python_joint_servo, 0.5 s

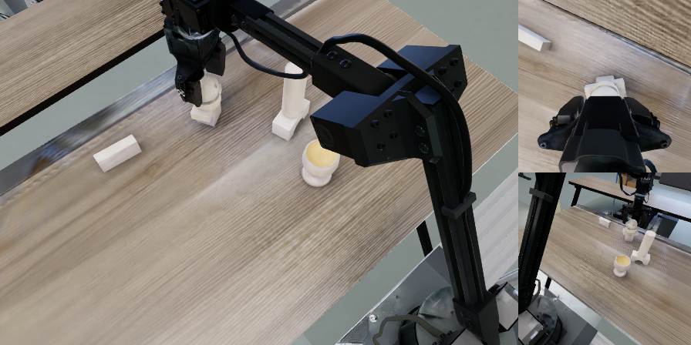R joints -1 36 -25 1 79 -25, 433 -2 89, 0 1 -100, 40 -92 0, 53. Camera 95 192 554, 35 -30 -89, -66 -75 0
arm.servo_j([-0.018, 0.633, -0.434, 0.020, 1.371, -0.434])
arm.gripper.move(0.053)

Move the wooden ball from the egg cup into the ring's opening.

arm.servo_j([-0.022, 0.598, -0.549, 0.019, 1.525, -0.434])
